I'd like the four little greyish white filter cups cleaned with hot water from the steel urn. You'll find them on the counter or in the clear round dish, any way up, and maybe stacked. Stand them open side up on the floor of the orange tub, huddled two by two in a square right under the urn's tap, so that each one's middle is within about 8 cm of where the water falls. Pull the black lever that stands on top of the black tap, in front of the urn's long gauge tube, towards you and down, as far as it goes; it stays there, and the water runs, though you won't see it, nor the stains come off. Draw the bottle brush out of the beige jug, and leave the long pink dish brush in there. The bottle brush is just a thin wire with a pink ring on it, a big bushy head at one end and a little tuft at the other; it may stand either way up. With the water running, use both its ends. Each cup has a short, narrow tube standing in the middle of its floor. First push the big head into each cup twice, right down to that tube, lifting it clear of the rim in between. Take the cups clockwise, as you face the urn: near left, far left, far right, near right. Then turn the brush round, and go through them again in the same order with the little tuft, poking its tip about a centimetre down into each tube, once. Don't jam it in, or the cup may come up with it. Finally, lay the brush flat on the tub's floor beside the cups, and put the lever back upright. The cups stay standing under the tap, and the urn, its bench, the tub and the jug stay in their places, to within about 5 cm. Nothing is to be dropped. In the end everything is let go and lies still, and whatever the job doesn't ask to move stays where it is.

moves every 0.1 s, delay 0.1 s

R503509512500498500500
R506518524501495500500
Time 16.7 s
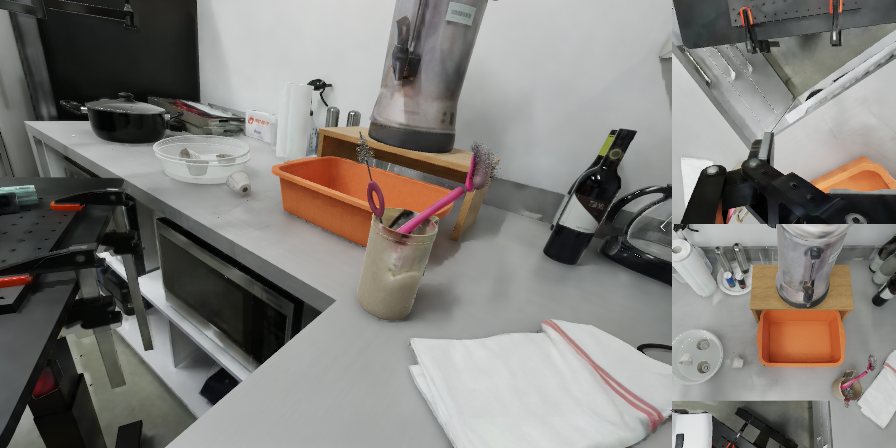C525 R424467379504597478472522593089e327403319

R508526535501493500500
R506524532501494501500
R505526535501494502500
R506526538502494502500
R507528543503493502500
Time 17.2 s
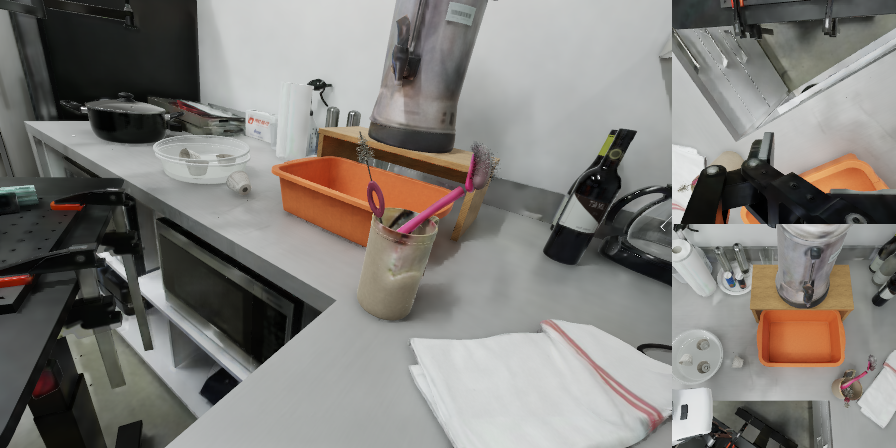C525 R427473386506597477466523591089e332400322

R504522536502495502500
R503523537502495502500
R503523539503496501500
R504524545503495501500
R502519538503497501500
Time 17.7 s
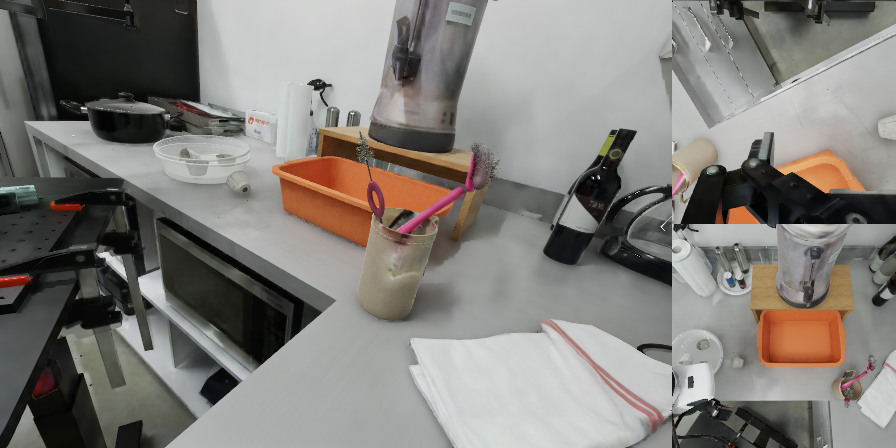C525 R430484398508598479458522588089e341395328

R501521539503497501500
R501523540503498501500
R501526544503497500500
R500520536
R500522536502499500500
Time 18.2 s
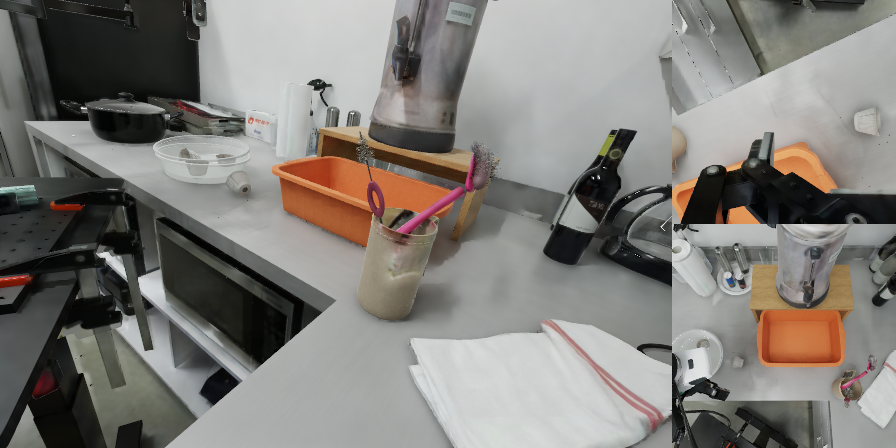C525 R430494410509598483453519586089e350392334

R501524537502499499500
R501527540503499498500
R501522533
R500524533502500498500
R499526534502501498500
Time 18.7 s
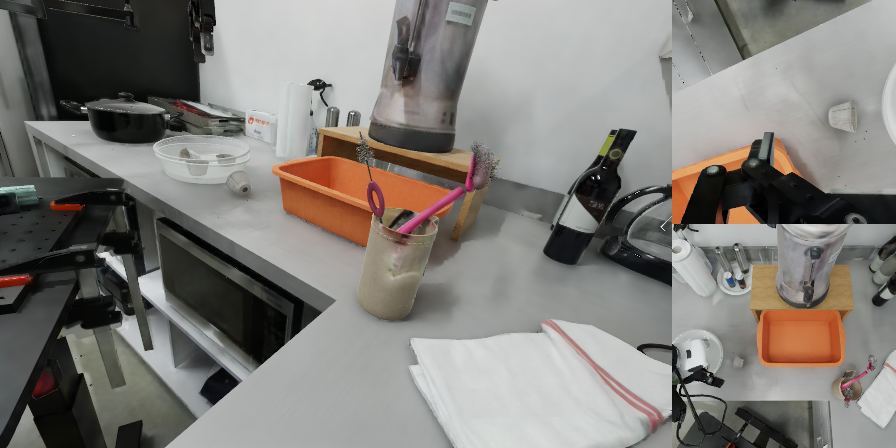C525 R429504421509599486451517585089e360391340

R498529537503501497500
R498524531503501498500
R498525532503501499500
R498527533503501498500
R497530537504502498500
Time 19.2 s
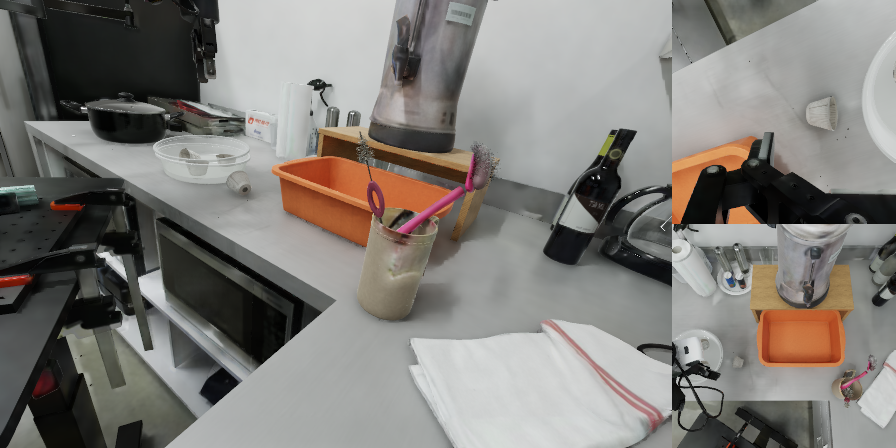C525 R427513430511599488451516586089e368391345

R497525532503502499500
R496527533504501499500
R497528535504501499500
R496531539505501498500
R495525533504501499500
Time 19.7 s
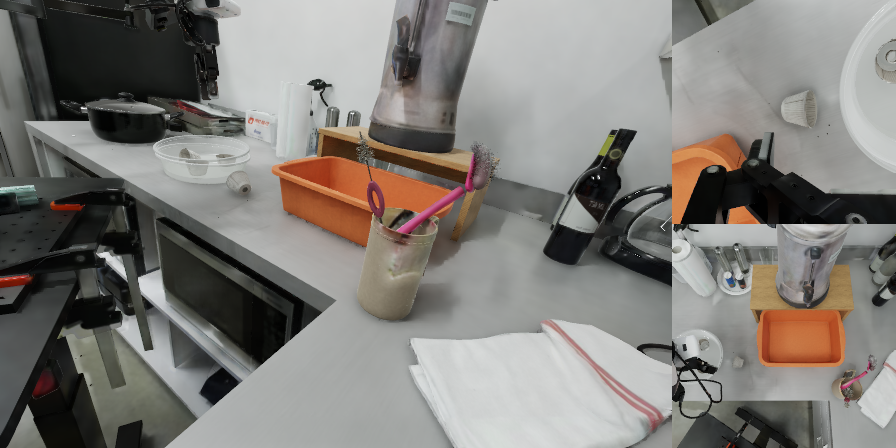C525 R425523439514599492452514586089e380393352

R493527536505499499500
R493528538506498498500
R493530541507497497500
R494525534506498498500
R495526535507494497500
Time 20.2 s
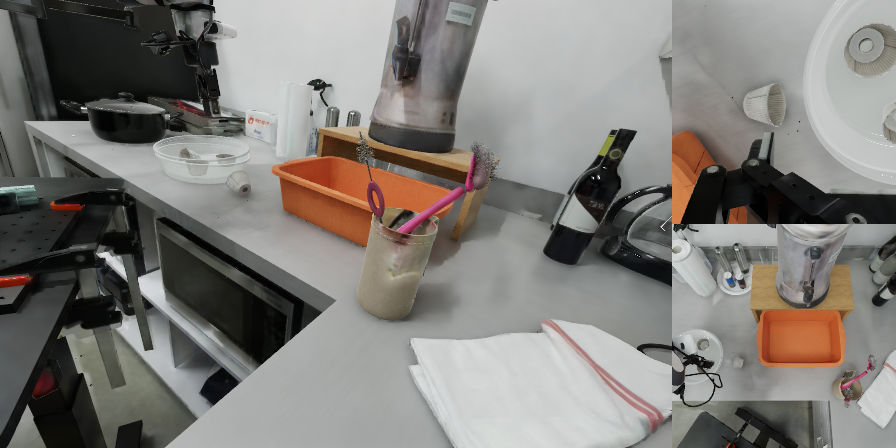C525 R422535451518598499450510586089e393399360

R497527538509490496500
R498524537509489495500
R496524536510486495500
R497522536511483494500
R498519536513480493500
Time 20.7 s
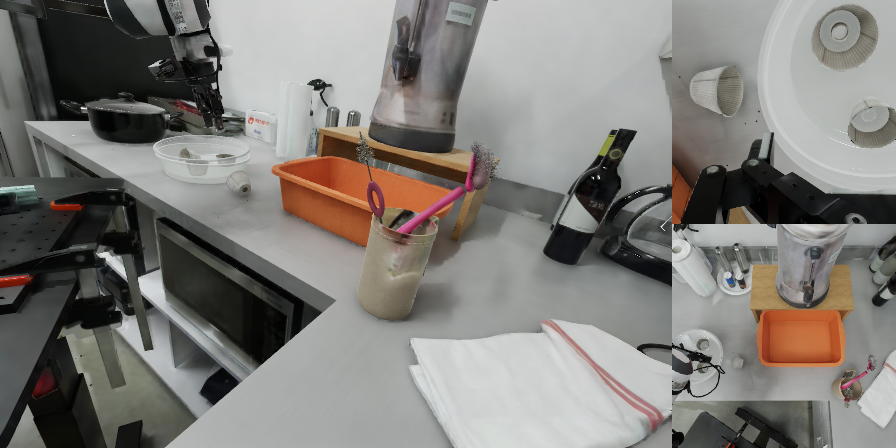C525 R420544460522597509440506580089e400404367

R498518535513479493500
R498516533513480494500
R498514530511483495500
R498512528509485496500
R498507522507490497500
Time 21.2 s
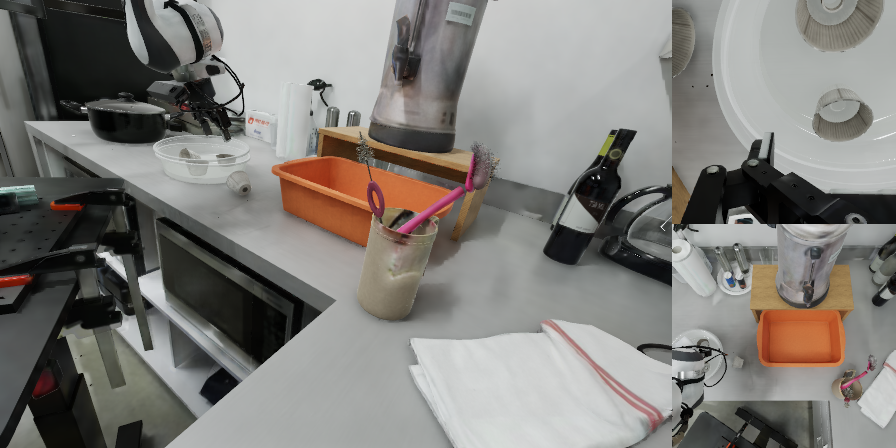C525 R419552470525592531420501560089e404411375

R498505521506492497500
R498504519506493498500
R499503518506493498500
R499504517506493498500
R499505517505493498500
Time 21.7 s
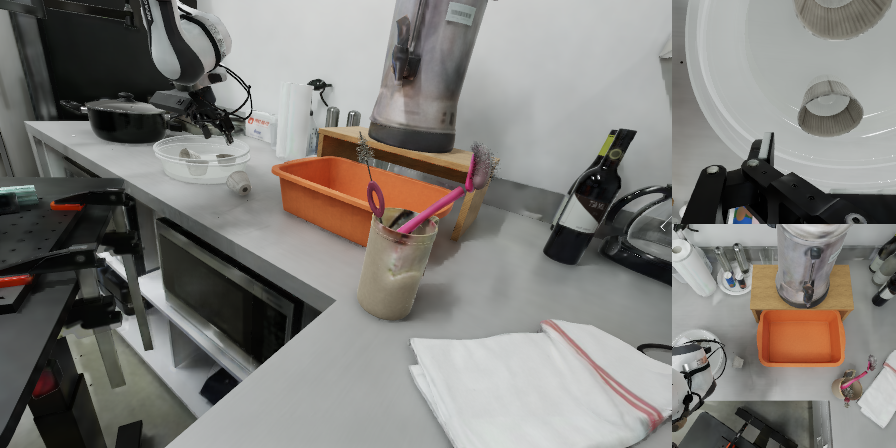C525 R419554474524588540414501550089e405415379

R498505517505493499500
R497503515504495500500
R497501513504497501500
R497499510503498501500
R498497508503499502500
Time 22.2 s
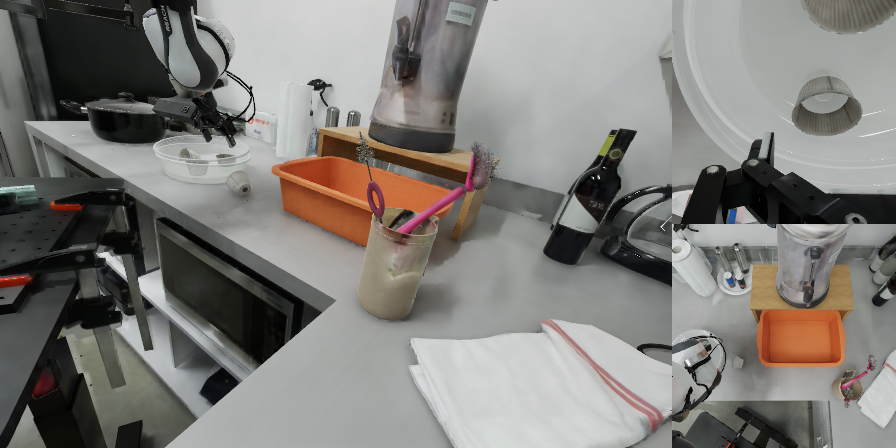C525 R419556477524587544410502545089e407418380

R499497507
R499496506
R500498505
R500499503
R499501502
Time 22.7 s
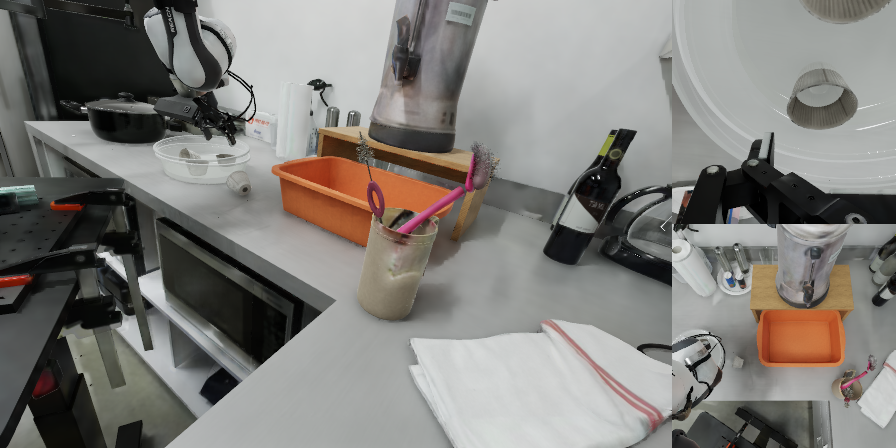C525 R419555479523586546410500544089e408418380

hold
hold
hold
hold
hold
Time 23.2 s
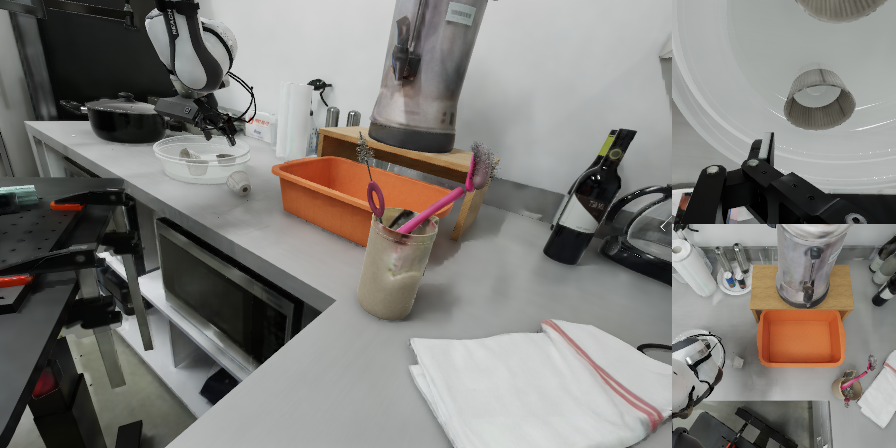C525 R418556479522586546410499544089e409419381

hold
R503509501500504499500
R505517502500507499500
R506523503499509499500
R505520503499508499500
R504519504499507499500
R505517504500507498500
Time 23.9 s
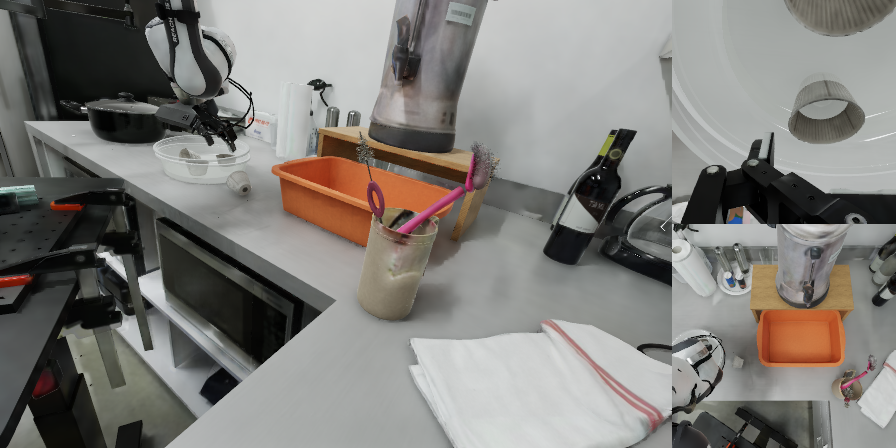C525 R419561479524586545413499550089e410421382

R505515503500507498500
R504513503500506498500
R504512503499505498500
R504511503499505498500
R504511502499505498500
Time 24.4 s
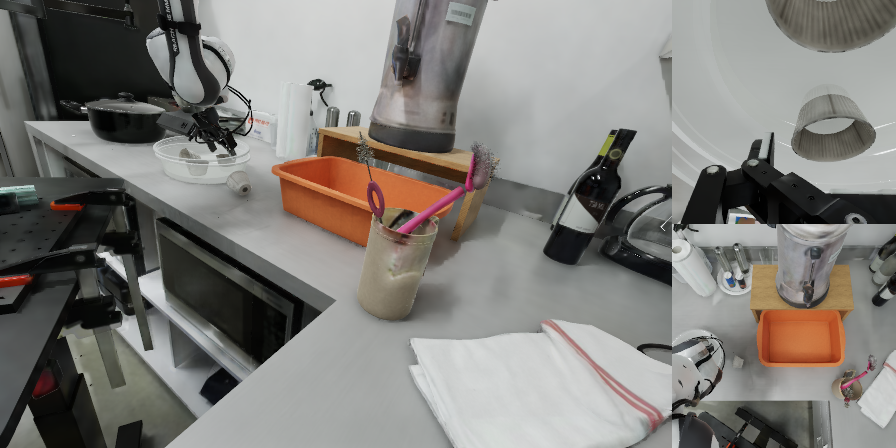C525 R420565480527586543417498555089e412425384

R503510502499505498500
R502508501499504498500
R501506501499503498500
R501503501499502498500
R501502501
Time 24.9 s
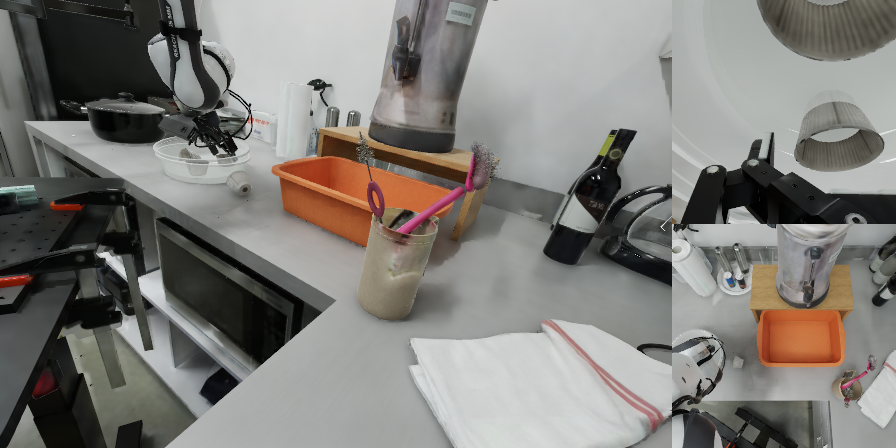C525 R421568480528586542419498558089e412427385

R501502500
R501502500
R500502500499501498460
R500502499499501499460
R500501499499501499460
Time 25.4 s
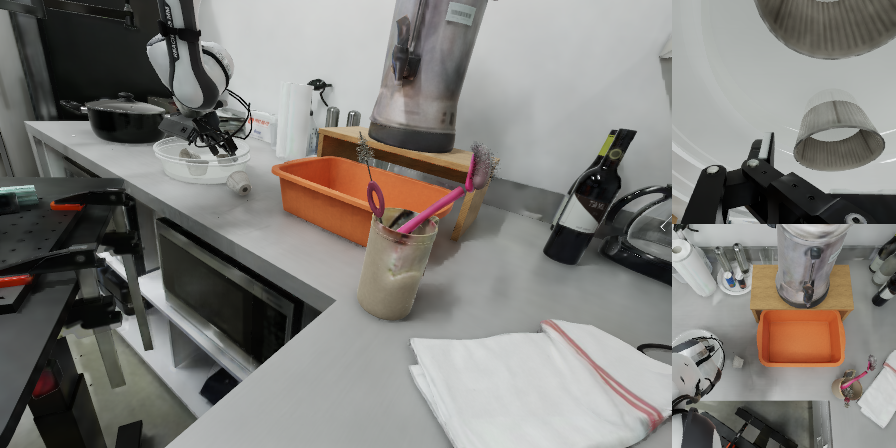C525 R421568481530586542419500558081e412427386

R501501498499501500460
R502501497499500500460
R502501497499500500460
R502501497499499500460
R502501497
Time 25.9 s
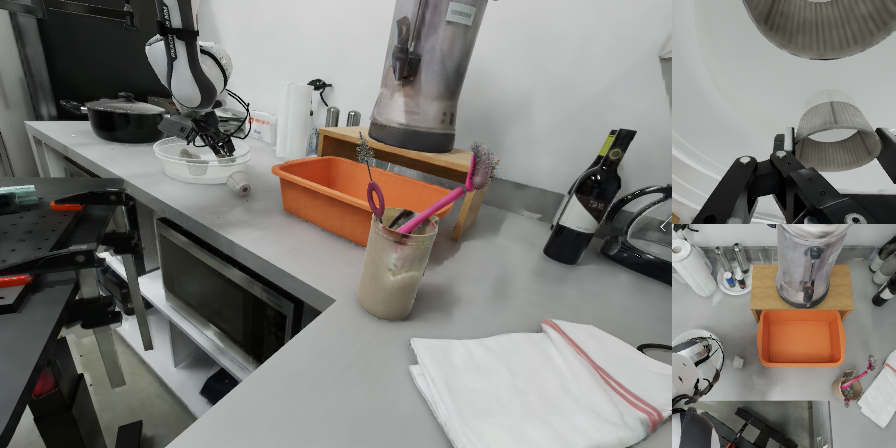C525 R421568481530586541420500560061e412427386

R501501497
R501501497
R501501497
R501501497
R501501497
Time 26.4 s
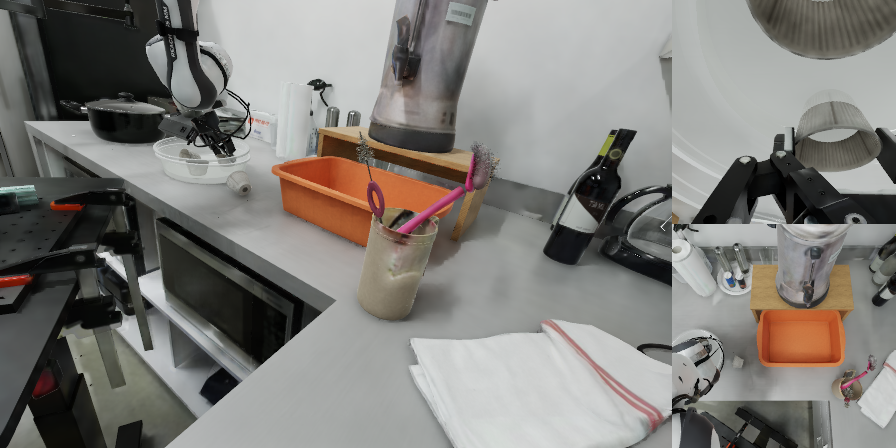C525 R421568481531586541419500559061e411426386

R501501497
R501501497
R501501497
R501501497
R501501497
R501501497
R500486496
R500471495
R498453484500502500490
R495436473501503500490
R494424460501504500490
R495437462501503499490
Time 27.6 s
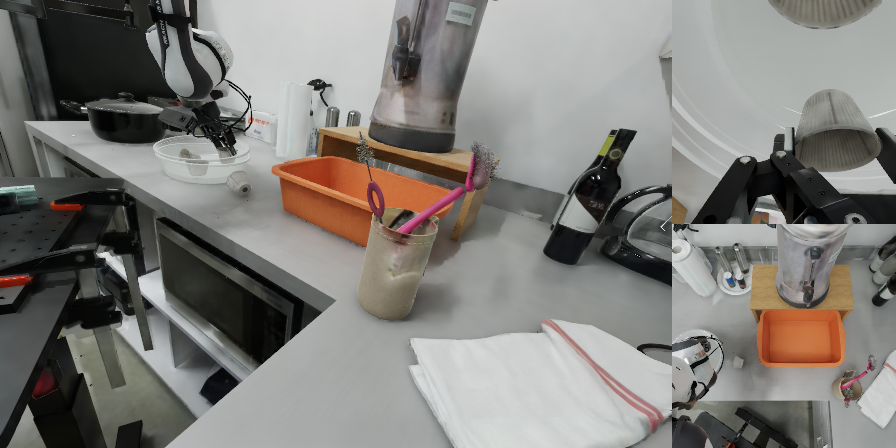C525 R422562481530586540421500561061e410423384

R496436455500504499490
R506440450500505499490
R515440446500506499490
R528450450501505499490
R536462455501505499490
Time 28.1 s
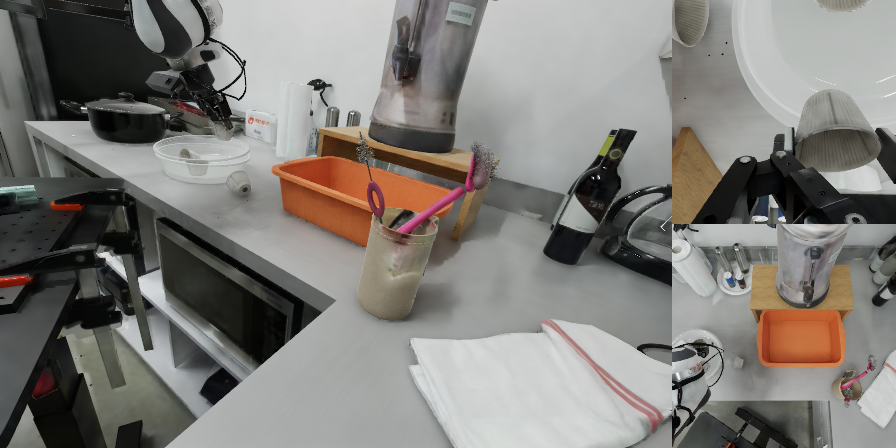C525 R425540467534586538425500566061e399405369

R538473462501504499490
R526484473
R526490479501502500490
R528492482
R535492482502502500490
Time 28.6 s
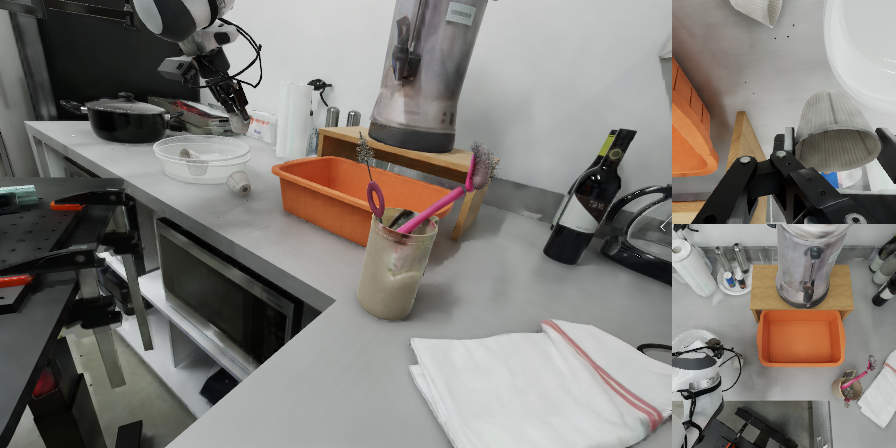C525 R439532456537586536429501571061e396400360

R529491486
R532490488502500499490
R535490490503500498490
R540490490503500498490
R532492493
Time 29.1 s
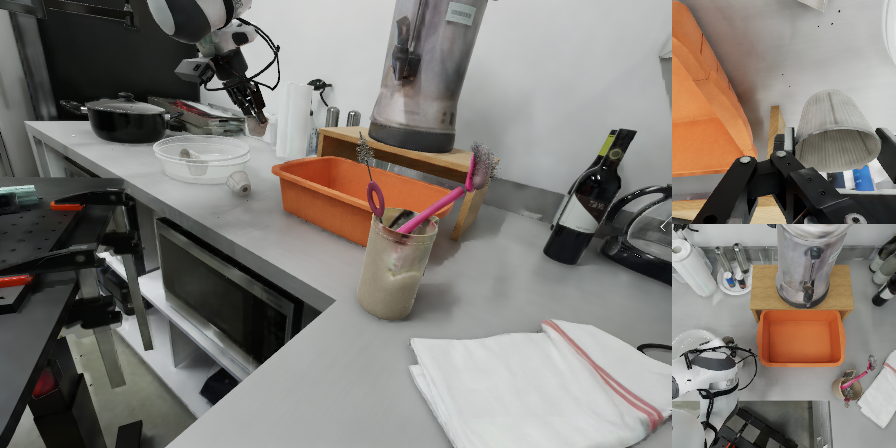C525 R452531449539585534433501574061e399400357

R534494493503500500490
R535496492
R541497491502500500490
R533498494
R535499495502500500490
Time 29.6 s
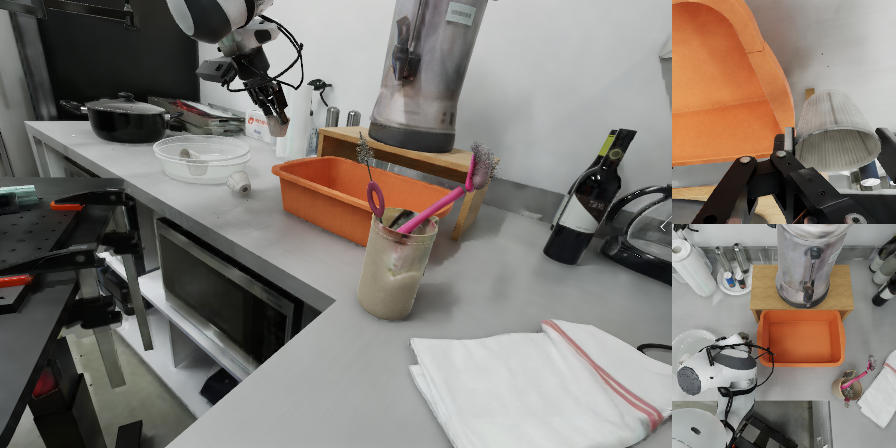C525 R467529443542584534435502576061e402400355

R535499495503500501490
R540499494503501501490
R533499496503500501490
R535501495503500501490
R537503495503501501490
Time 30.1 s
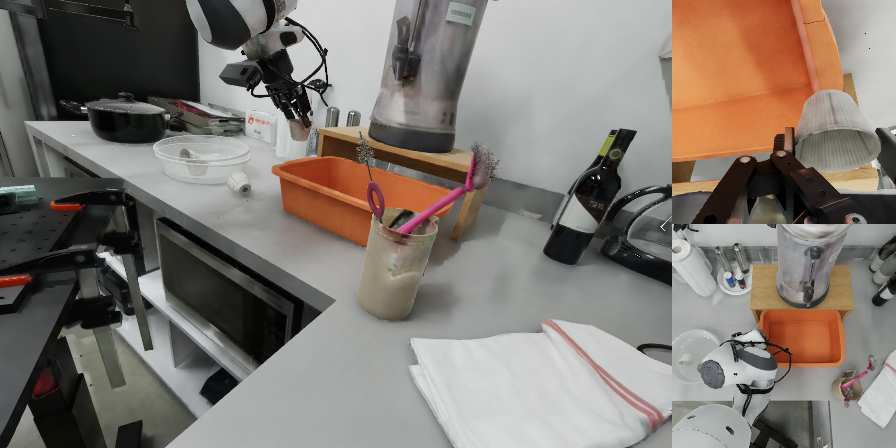C525 R480529438544583533438502578061e407403354

R542504493503501501490
R534504496
R534507495502501501490
R536509495502502501490
R540511493
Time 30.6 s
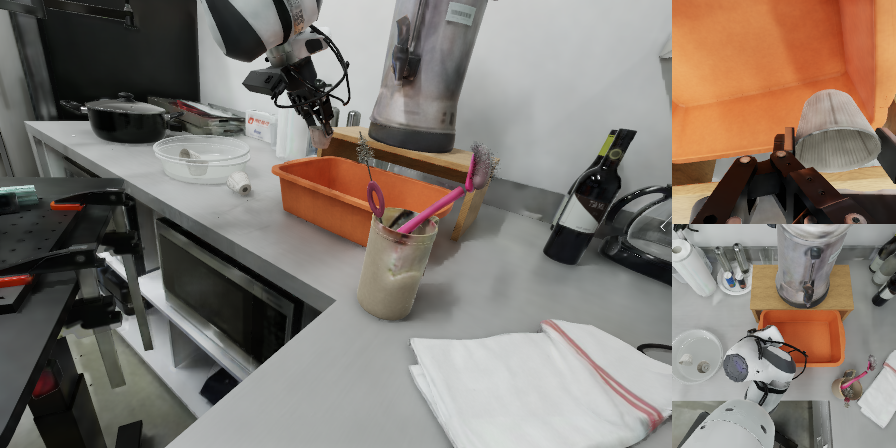C525 R494530433545583532441501581061e413406353

R533509496502501500490
R535513495502501501490
R536515496502502501490
R540518494502502501490
R532515498502502501490
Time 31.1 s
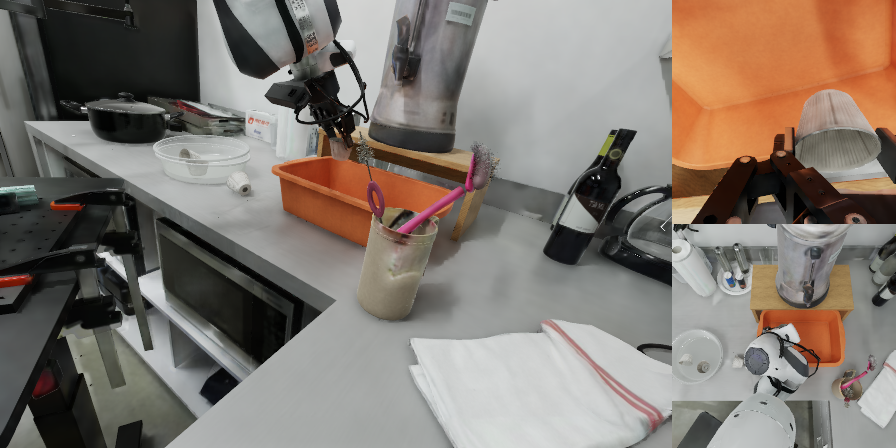C525 R507535427546584529445502583061e420411352

R533517498502502501490
R534519498502503501490
R538522496501503501490
R532518498
R534519498501503501490
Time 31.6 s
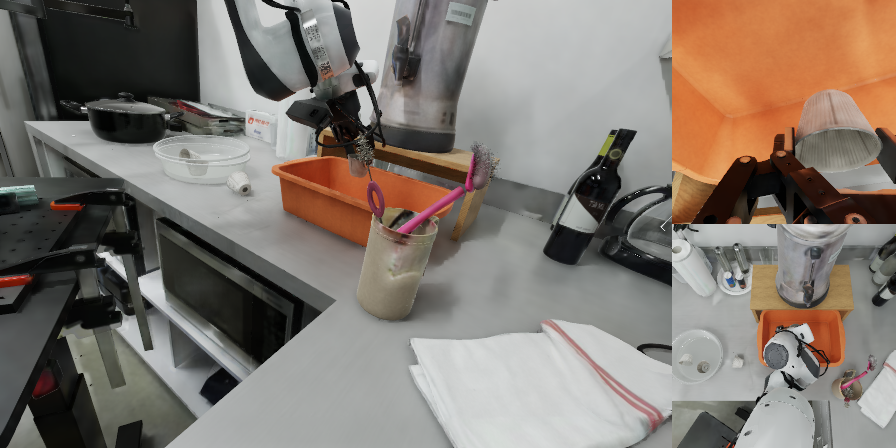C525 R518543422546585527448501586061e428419351

R536520497501503501490
R541522495500504501490
R534517498501503501490
R533520507
R531522514502502500490
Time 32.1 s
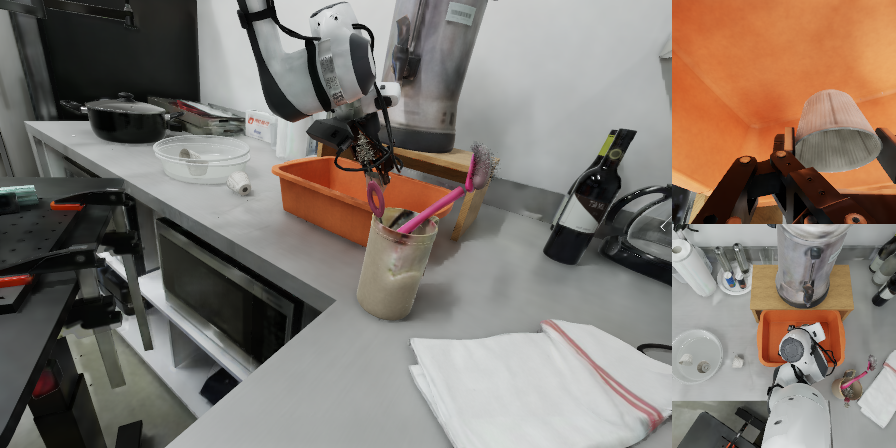C525 R530551418545586523452502588061e436428349

R528519517
R523520520
R519518520
R515516519
R512511517
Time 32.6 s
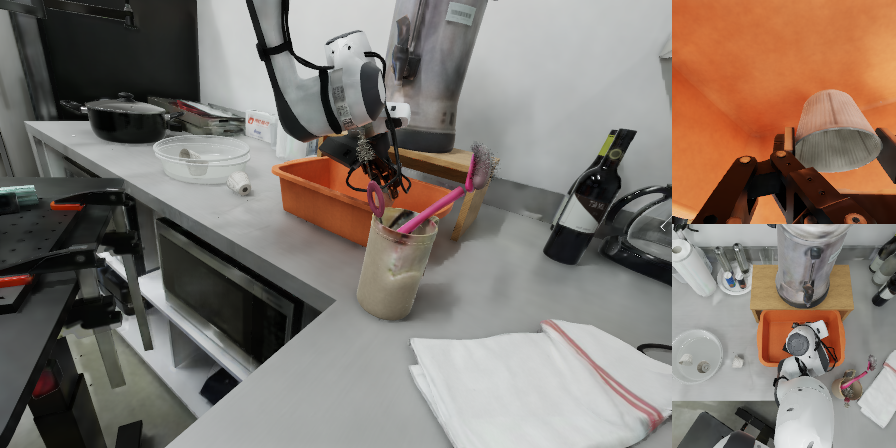C525 R537559420545586523453501588061e441437349

R510509513
R508507510
R507507508
R507507506
R506507506
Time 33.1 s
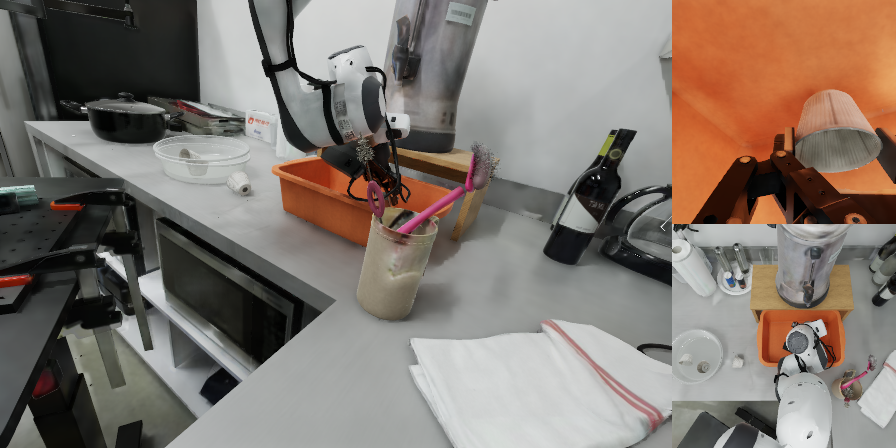C525 R538564423545586523453500588061e443442351

R506507507
R506505507
R506501508
R505499508
R505497508
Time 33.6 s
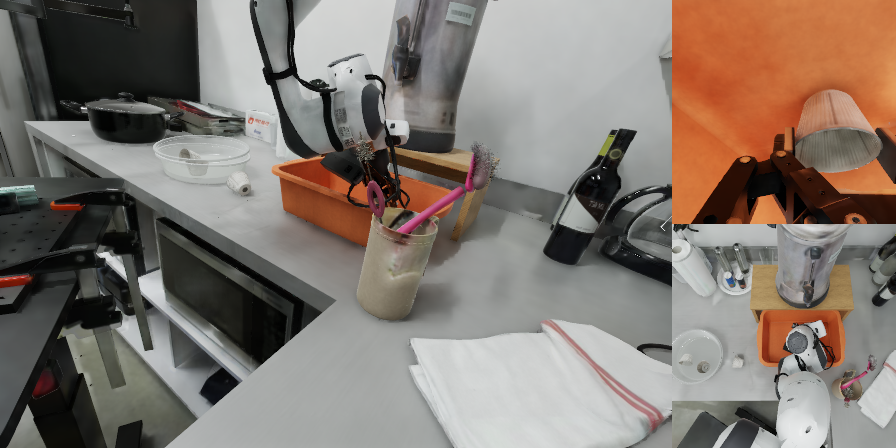C525 R538567422545587522453501588061e444444352

R505496508
R505496508
R504497507
R502499505
R501500503
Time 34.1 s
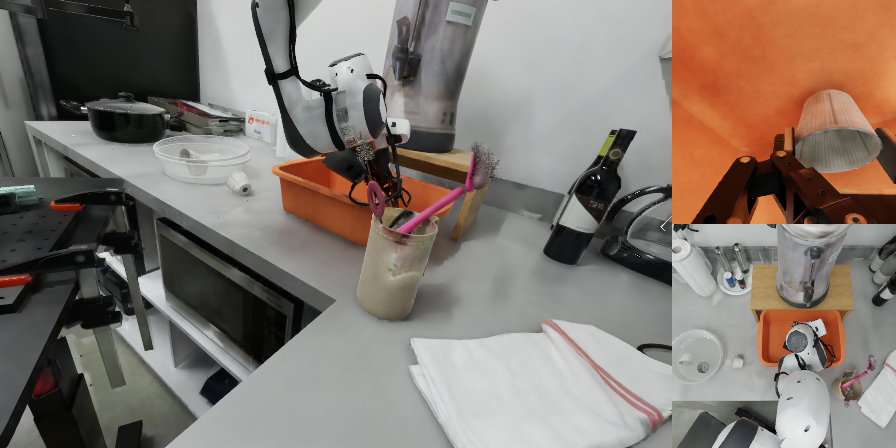C525 R539566424546586523453501588061e444445352

hold
hold
hold
hold
hold
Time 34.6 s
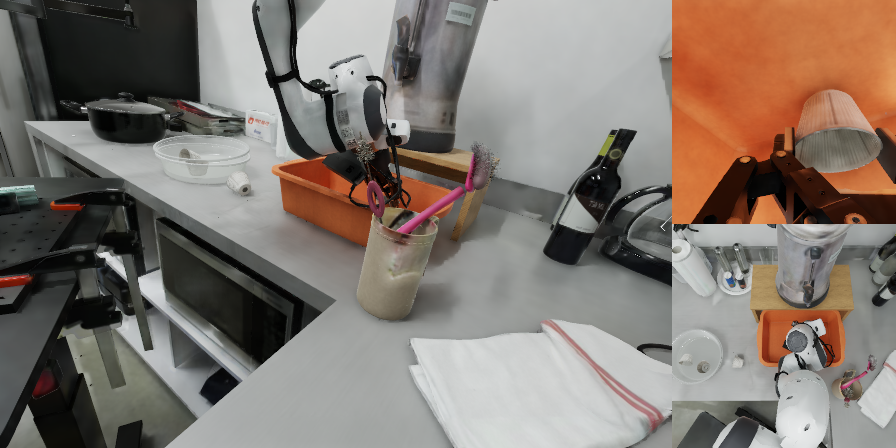C525 R539566424546586524454500589061e444445353

R500499499500500500514
R500499499500500500514
R500499499500500500514
R500499499500500500512
hold
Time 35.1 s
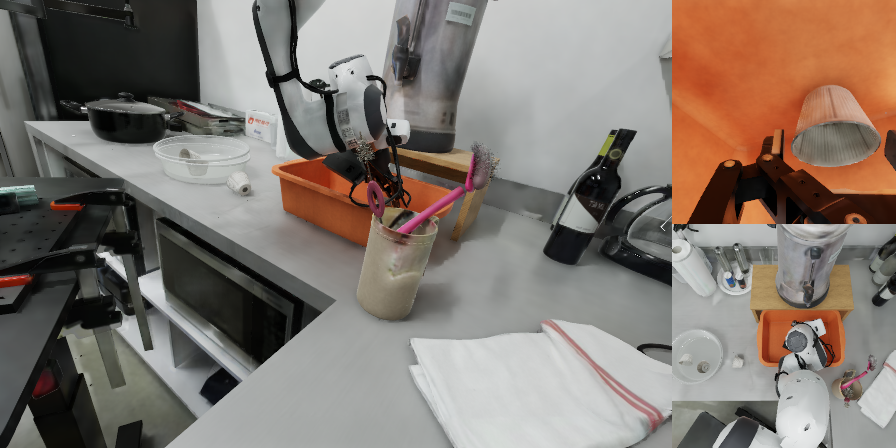C525 R539566424546586524453500589075e444445353

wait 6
R495486495
R491473490
R480463487500502501500
R467457485499504503500
R452463488499508505514
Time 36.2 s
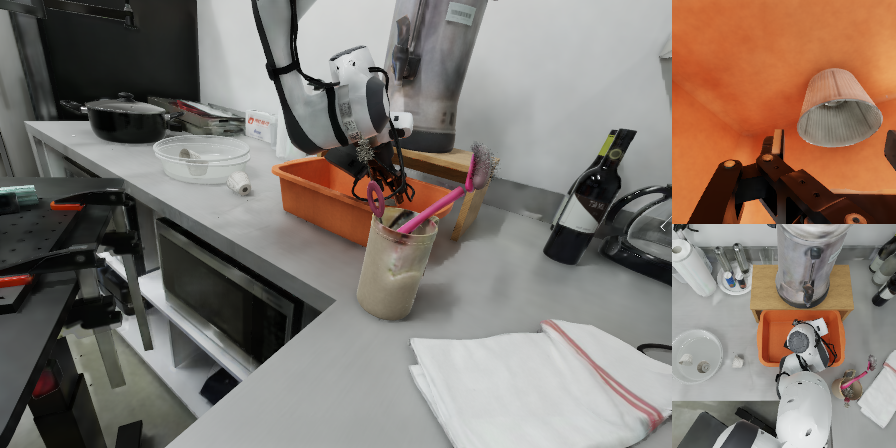C525 R540561423547585525454499589075e442441352

R442470491499510506514
R437477493499512507514
R448485493498510506500
R450485493498510505500
R451485493498512505500
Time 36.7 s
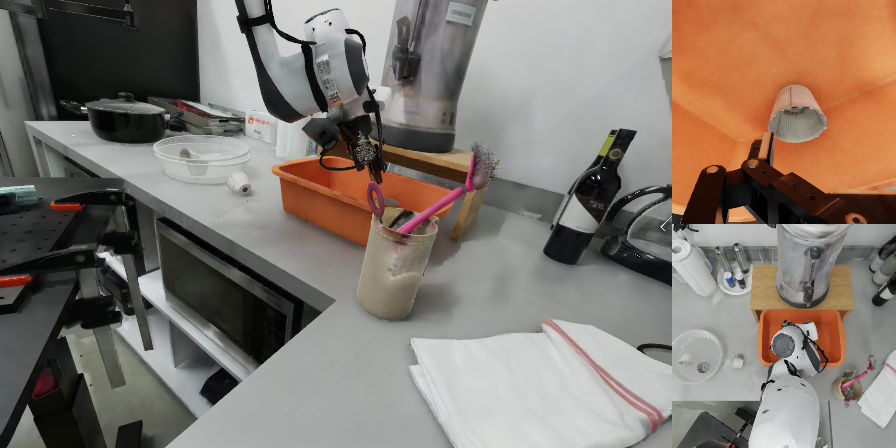C525 R524551424544587523464494593089e434426353

R449485493498514506500
R457486492497511504500
R456484495497512505500
R455483497498514505500
R451483500499516506500
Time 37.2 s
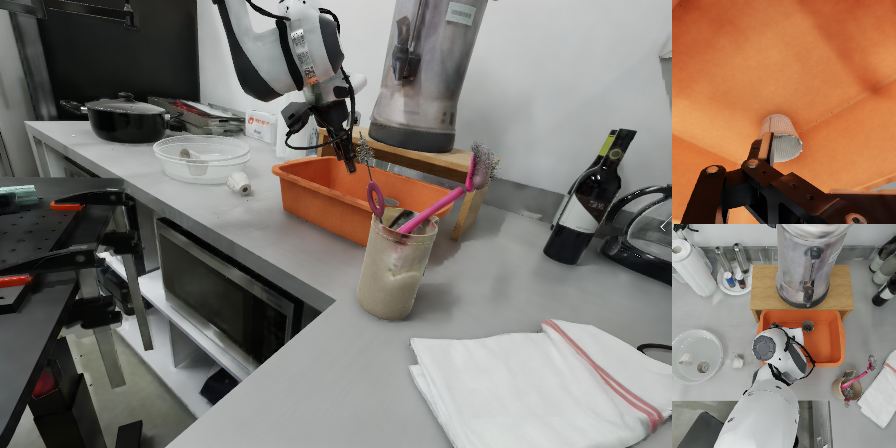C525 R510547426542589519476490597089e426418356

R458486500498514505500
R457486504498514506500
R457486508499516507500
R454485513500517508500
R462488509499514506500
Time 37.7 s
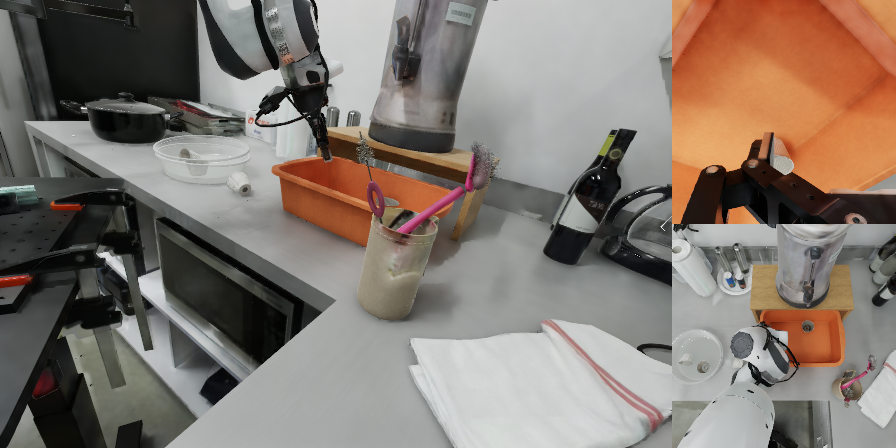C525 R497543432539591515493487599089e418411358

R462488511499514506500
R462489513499516507500
R458489517500518508500
R453491519500520509500
R450493518500521510500
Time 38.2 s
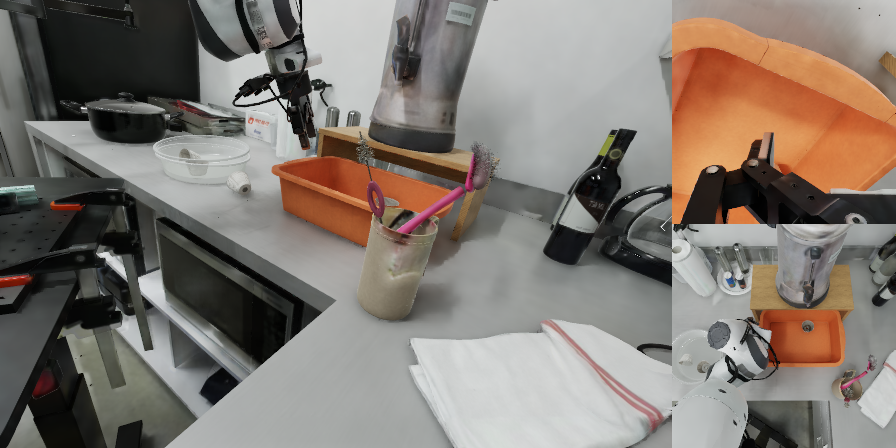C525 R486540440535593512509484598089e413408360

R456495513500518509500
R455500507499519510500
R454505502499521511500
R460506497499518510500
R457512492498517510500
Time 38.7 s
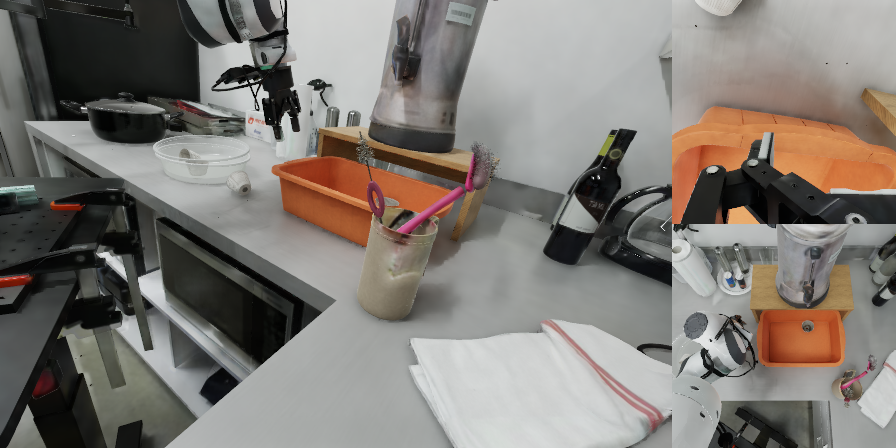C525 R471540449526596507535484592089e409407363

R455517486498518511500
R458517484498516511500
R456520482498517512500
R457522481498517512500
R458522480497516511500
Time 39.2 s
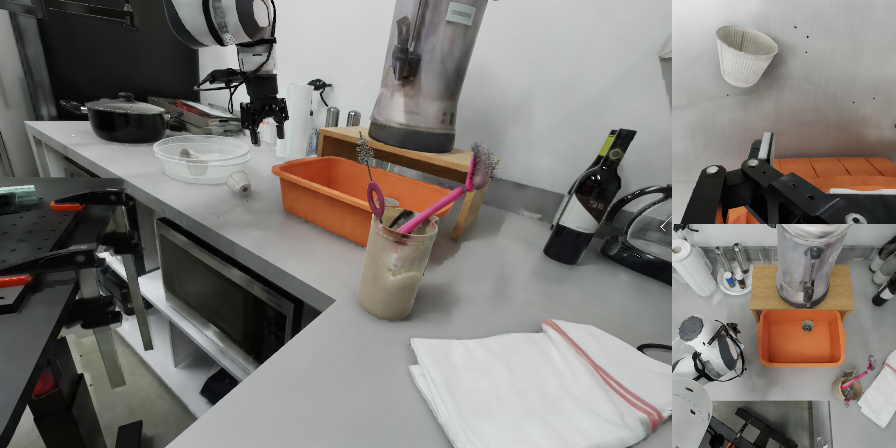C525 R458546447516599504554488583089e407407365

R466517484497512509500
R469516487498510508500
R472514489499509508500
R474514490499509508500
R475513491499508507500
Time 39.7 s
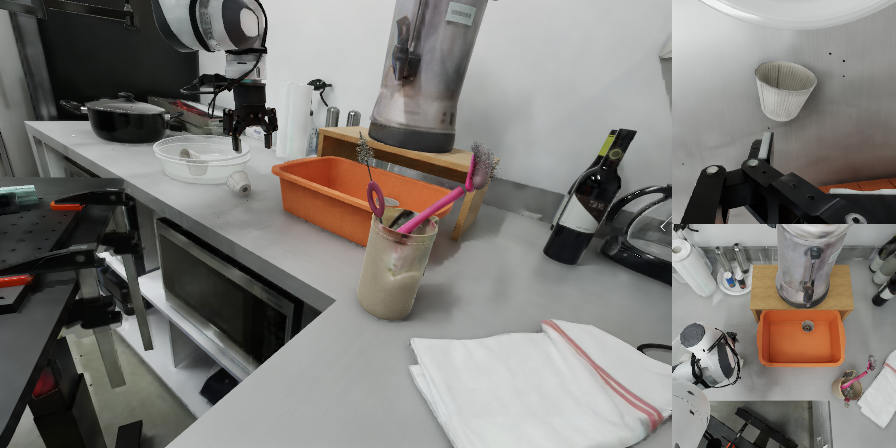C525 R450551443509600501565493576089e407407365

R478512493499507506500
R479511494500506506500
R480510495500506506500
R481509495500506505500
R481509495500505505500
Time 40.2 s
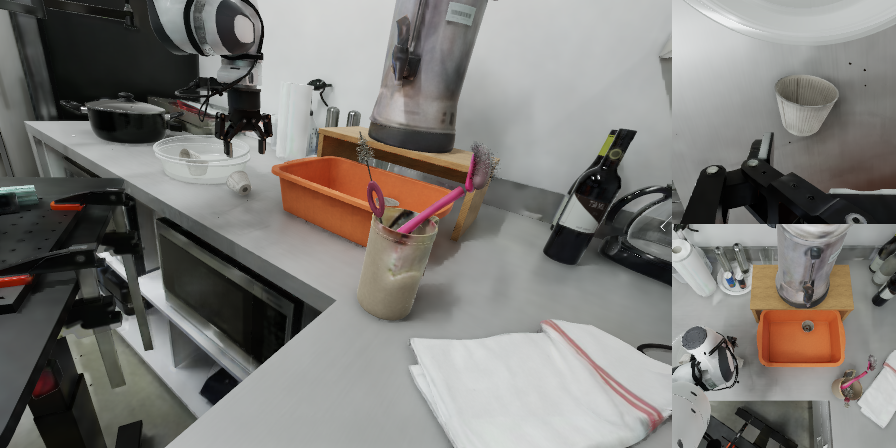C525 R445554440504600500571497571089e408408365

R483508496500505505500
R484507497500504504500
R487505498500503504500
R488504498500502503500
R488503498500502503500
